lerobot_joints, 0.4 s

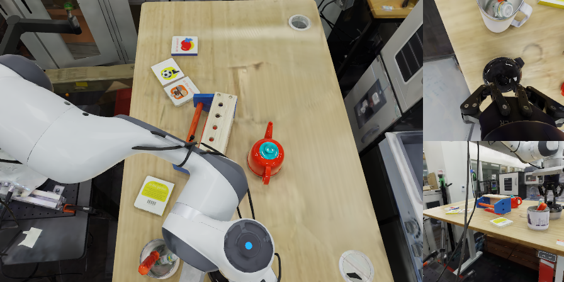R joints -23 38 -8 -76 6 115 -18, 648 -351 89, 0 -1 -100, 25 97 -1, 45. Camera 588 -392 848, 3 45 -89, 100 -6 1
{"j1.pos": -22.8, "j2.pos": 38.3, "j3.pos": -7.8, "j4.pos": -75.6, "j5.pos": 5.8, "j6.pos": 114.9, "j7.pos": -18.0, "grip.pos": 50}

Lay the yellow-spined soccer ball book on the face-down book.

{"j1.pos": -22.8, "j2.pos": 38.1, "j3.pos": -7.9, "j4.pos": -75.6, "j5.pos": 5.9, "j6.pos": 114.5, "j7.pos": -18.0, "grip.pos": 50}
